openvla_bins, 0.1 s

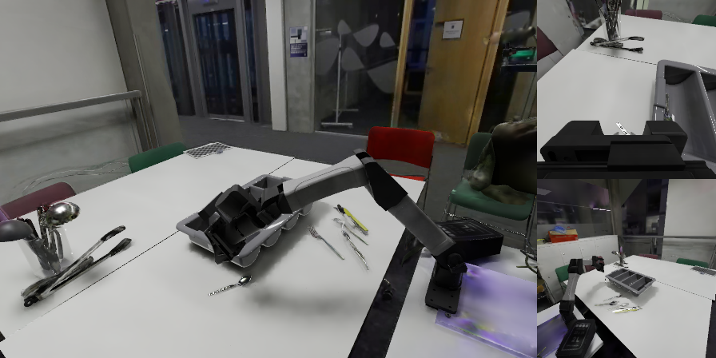R -130 218 802, -69 49 54, 35 -42 84, 22. Camera 646, -5 -91 -41

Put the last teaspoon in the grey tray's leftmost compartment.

129 134 130 127 128 126 74
